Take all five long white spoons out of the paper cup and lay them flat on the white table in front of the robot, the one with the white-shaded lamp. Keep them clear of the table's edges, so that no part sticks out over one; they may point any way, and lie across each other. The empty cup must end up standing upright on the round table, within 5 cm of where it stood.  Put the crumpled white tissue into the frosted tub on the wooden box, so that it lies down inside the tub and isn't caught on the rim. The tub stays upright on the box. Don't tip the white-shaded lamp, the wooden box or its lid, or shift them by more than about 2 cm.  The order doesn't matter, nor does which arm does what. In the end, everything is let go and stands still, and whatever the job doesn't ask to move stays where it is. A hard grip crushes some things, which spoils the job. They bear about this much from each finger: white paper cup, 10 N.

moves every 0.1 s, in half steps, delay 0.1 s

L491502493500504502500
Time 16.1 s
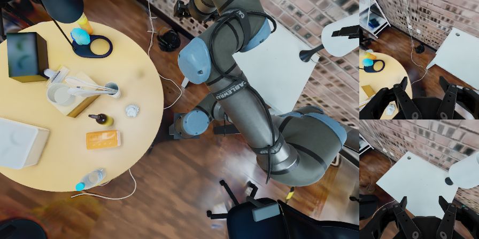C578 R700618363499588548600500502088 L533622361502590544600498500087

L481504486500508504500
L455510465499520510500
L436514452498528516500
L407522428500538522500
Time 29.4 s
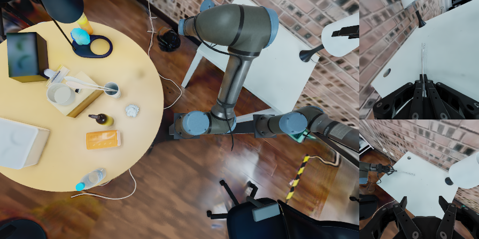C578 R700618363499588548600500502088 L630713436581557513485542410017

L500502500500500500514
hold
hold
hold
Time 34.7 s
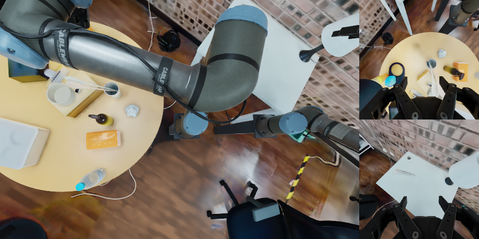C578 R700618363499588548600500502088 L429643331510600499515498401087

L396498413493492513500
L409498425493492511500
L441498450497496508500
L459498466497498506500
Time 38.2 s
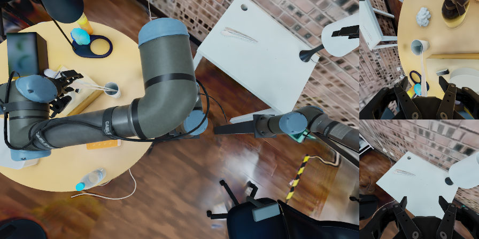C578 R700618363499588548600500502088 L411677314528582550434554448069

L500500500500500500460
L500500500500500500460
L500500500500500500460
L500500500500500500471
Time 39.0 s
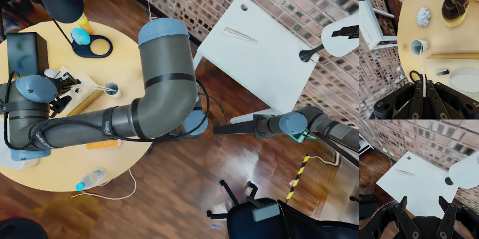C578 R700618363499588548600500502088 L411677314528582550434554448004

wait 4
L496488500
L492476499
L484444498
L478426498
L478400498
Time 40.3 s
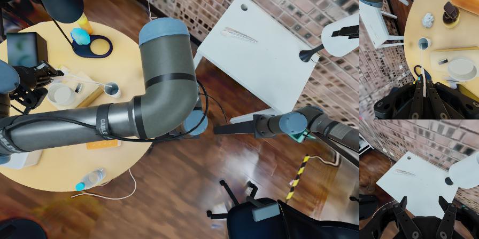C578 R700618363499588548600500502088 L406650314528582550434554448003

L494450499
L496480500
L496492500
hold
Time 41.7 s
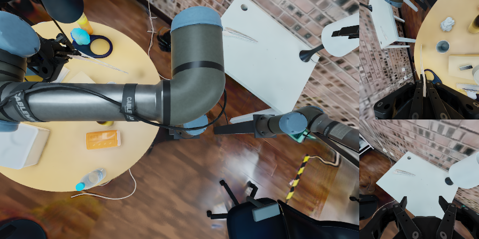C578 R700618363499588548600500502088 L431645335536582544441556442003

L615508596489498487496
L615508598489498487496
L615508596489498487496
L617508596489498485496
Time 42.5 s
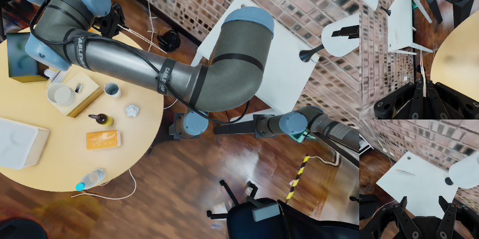C578 R700618363499588548600500502088 L474649370549580534454557432003

L627520581489498487496
L629522575489498487496
L631524573489498487496
L632526567491498487496
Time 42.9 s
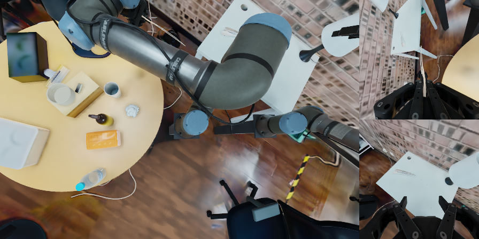C578 R700618363499588548600500502088 L497653384556578529459556428003

L634528565489498487496
L635530558489498487496
L637532556489498487496
L638538550491498487496
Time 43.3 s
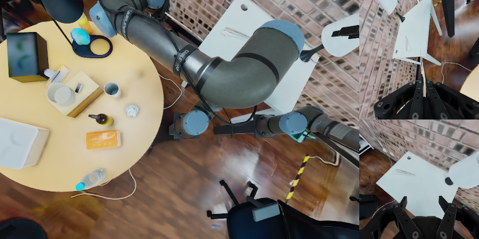C578 R700618363499588548600500502088 L521658395562575525465554424003

L640540546489496487496
L641542540489498487496
L641542538489498487496
L642546532491498487496
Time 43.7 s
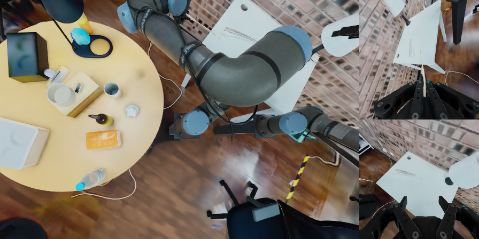C578 R700618363499588548600500502088 L547665403567571521470552420003

L642548528491498487496
L640550524491498487496
L641550522489498489496
L643550520489498489496
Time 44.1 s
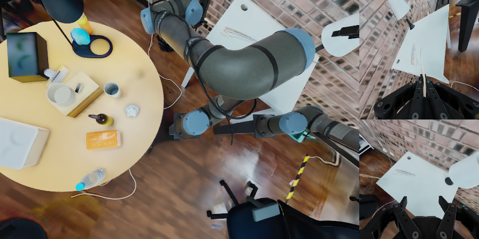C578 R700618363499588548600500502088 L572674408572567518475550417003

L643550520491498489496
L643550520491498487496
L641550520491498487496
L639550520489498489496
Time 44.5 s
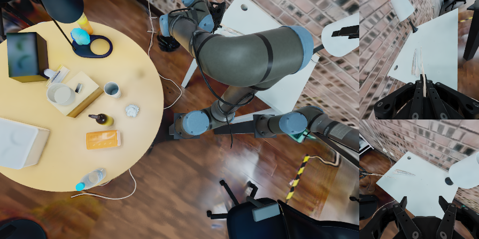C578 R700618363499588548600500502088 L598683412577562515480546414003

L637552520491498489496
L623558518491498489496
L609564517493498491496
L573574511495498493496
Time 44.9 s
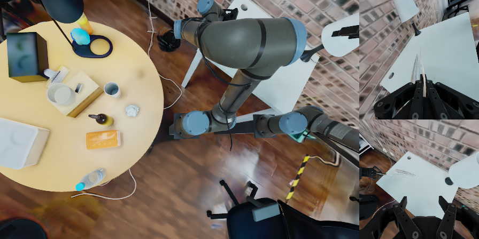C578 R700618363499588548600500502088 L619691415580558513484543411003

L550580507
L520582504
L510582501
L500564500
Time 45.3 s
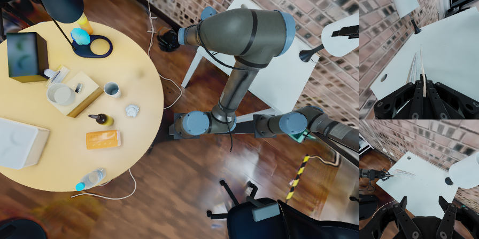C578 R700618363499588548600500502088 L627707416581557513485542410003

L498546498
L498522498500500500528
L500510498500500500528
L500502500500500500527
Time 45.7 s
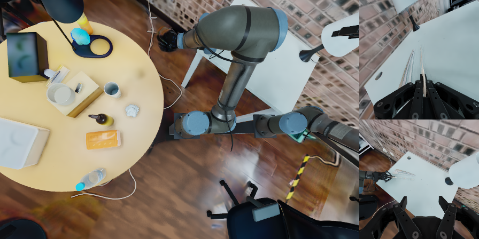C578 R700618363499588548600500502088 L627713416581557513485542410016

L500502500500500500515
hold
hold
hold
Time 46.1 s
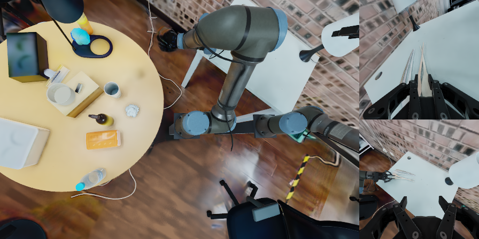C578 R700618363499588548600500502088 L627713416581557513485542410031

hold
hold
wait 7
L496488500
L494476499
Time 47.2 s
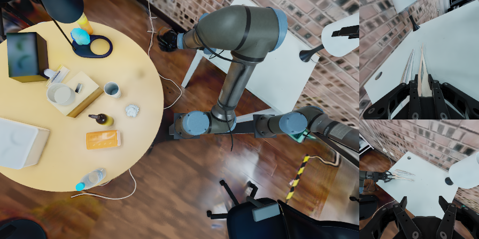C578 R700618363499588548600500502088 L627713416581557513485542410031

L488444499500500500515
L484420498500500500515
L464390494500500502529
L450376493500498504517
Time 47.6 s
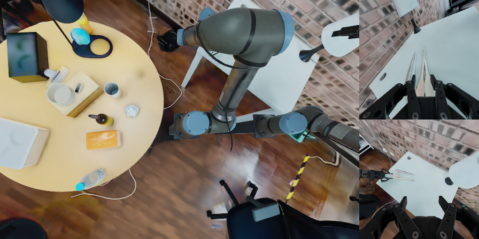C578 R700618363499588548600500502088 L625703416581557513485541410046

L411390489497496510524
L385414487496496516511
L357450484494494520524
L353468483494494522516
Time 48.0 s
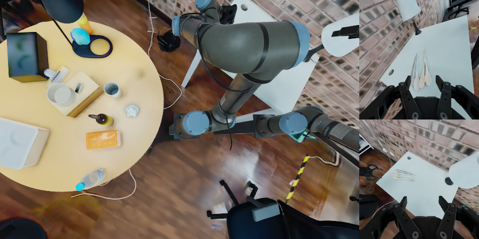C578 R700618363499588548600500502088 L606684413576564513484538409072

L347486481494492523515
L347488481494494523500
L348492477494492523500
L350492475492492523500
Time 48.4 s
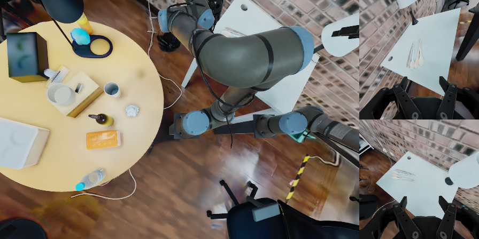C578 R700618363499588548600500502088 L578682409566574513483531407087

L353494461494492523500
L354494453494494522500
L359500438494494522500
L364502428492494521500
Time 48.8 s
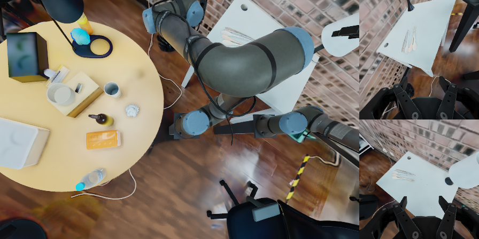C578 R700618363499588548600500502088 L551682402554583512483525405087

L372504417494494522500
L374506411494494520500
L381508402494494520500
L385510398494494520500
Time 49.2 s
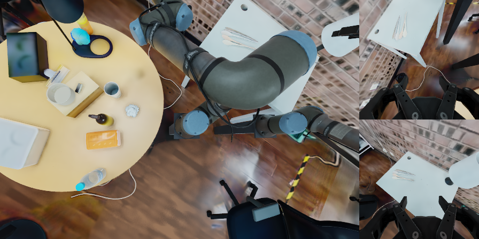C578 R700618363499588548600500502088 L528683386543590510484519403087

L394510391494494518500
L396512389494494518500
L401512384494494518500
L403514380494494518500
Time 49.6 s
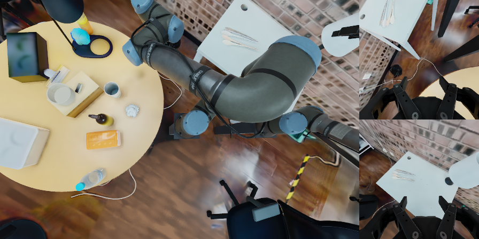C578 R700618363499588548600500502088 L509685366532594508486513402087

L410514377494496516500
L412514377494496516500
L414514375494496516500
L416516373496494516500
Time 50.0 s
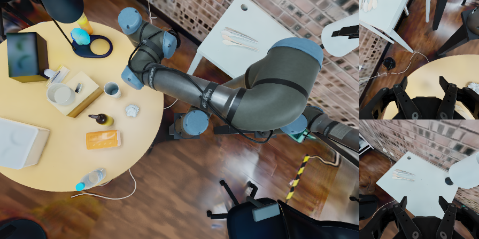C578 R700618363499588548600500502088 L493688344522597506488509401087

L416516371497496514500
L416516373497496514500
L416516373494496516500
L416516373494494516500
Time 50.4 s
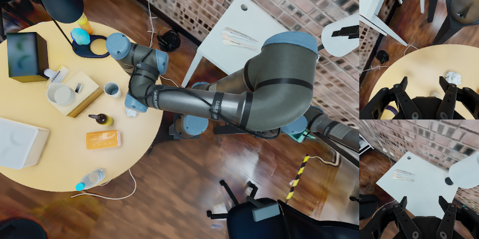C578 R700618363499588548600500502088 L478691321513599504490506401087

L418516373494494516500
L418516375495496514500
L430514393495496512500
L439512408497498510500
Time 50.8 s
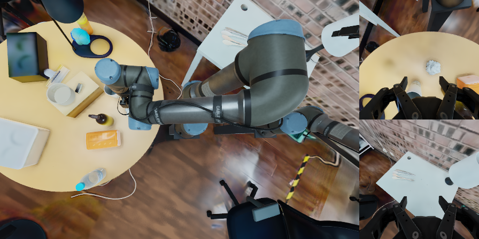C578 R700618363499588548600500502088 L463694299504600501492501400087

L462508438497498508500
L474506457
L490502483
L495502491
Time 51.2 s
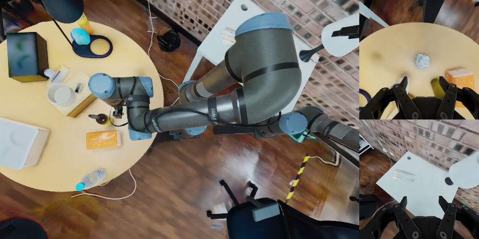C578 R700618363499588548600500502088 L458695290501600500493500400087

hold
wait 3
L506510501
L510520501
L522548500
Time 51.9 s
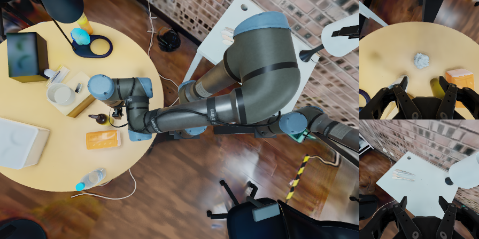C578 R700618363499588548600500502088 L458696290500600500493500400087

L532570499
L534584497500502500500
L528584499
L516574500
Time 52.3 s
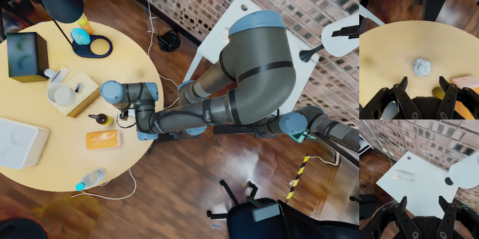C578 R700618363499588548600500502088 L463710290500600500492500400087

L510568501
L502560500
L500560500
L500548500
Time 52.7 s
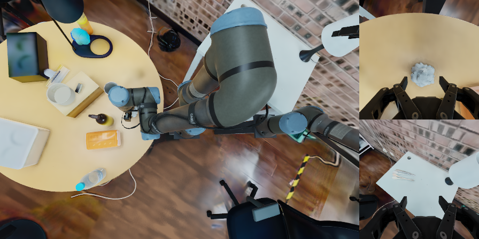C578 R700618363499588548600500502088 L464721290500600500492500400087

L500540500
L502520500500500500475
L500510500500500500475
L500500500500500500476
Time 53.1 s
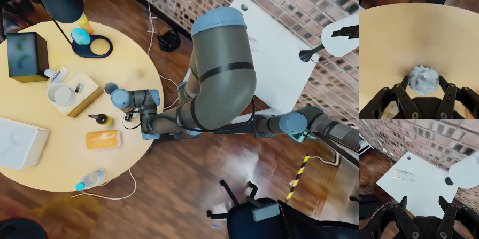C578 R700618363499588548600500502088 L464727290500600500492500400072

L500500500500500500490
L500500500500500500491
L500500500500500500491
hold
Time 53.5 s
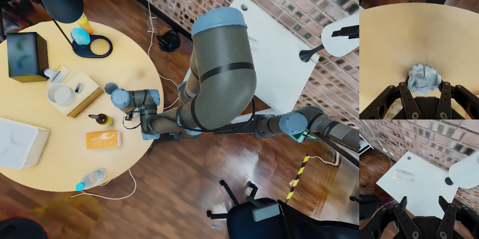C578 R700618363499588548600500502088 L464727290500600500492500400070

hold
hold
hold
hold
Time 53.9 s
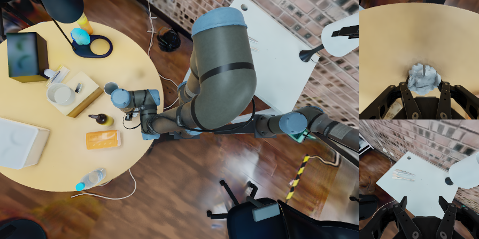C578 R700618363499588548600500502088 L464727290500600500492500400068

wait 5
L502488502
L502478502
L502446504
L499424506
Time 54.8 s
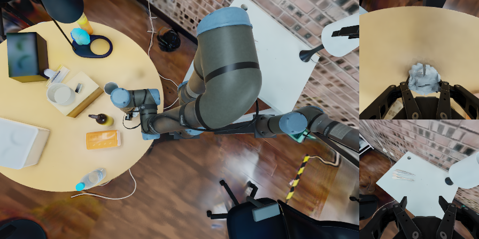C578 R700618363499588548600500502088 L465723290501600500492500400066

L499396510
L499388510
L501382510
L501382510
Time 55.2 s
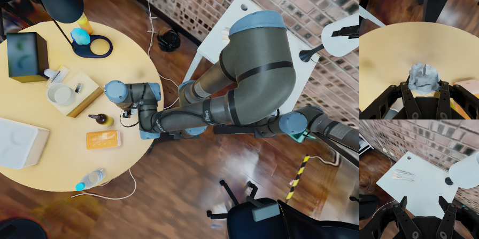C578 R700618363499588548600500502088 L465707291501600500492500400066

L501382510
L499380510
L477384512
L456388514
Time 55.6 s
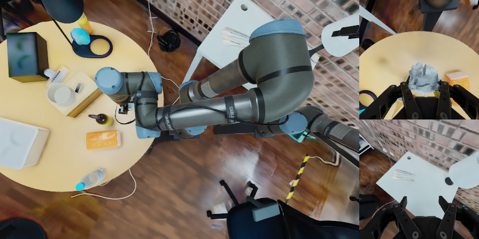C578 R700618363499588548600500502088 L464683293500600500492500400065

L412426517
L384458519
L358496518
L354504518
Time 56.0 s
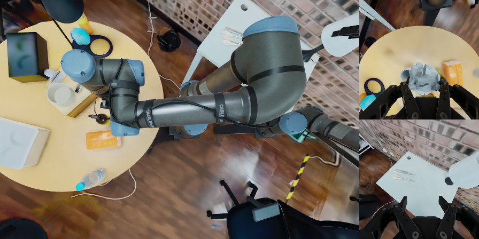C578 R700618363499588548600500502088 L449673296500600500492500400065

L354516518
L354514518
L354516518
L354516518
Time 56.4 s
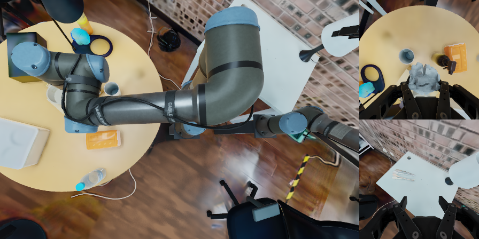C578 R700618363499588548600500502088 L419676299500600500492500400065

L354516518
L358514516
L378512514
L396512514
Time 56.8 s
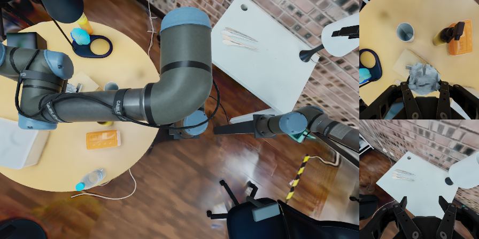C578 R700618363499588548600500502088 L393678302500600500492500400065

L431508509
L453506507
L482502502
L492500503
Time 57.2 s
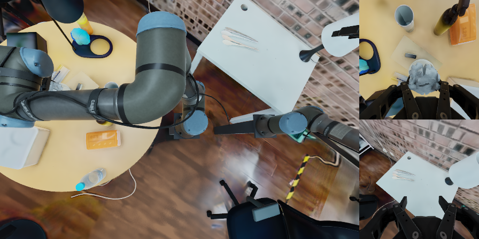C578 R700618363499588548600500502088 L383680303500600500492500400065

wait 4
L498514502
L494528501
L492550501
L494564501
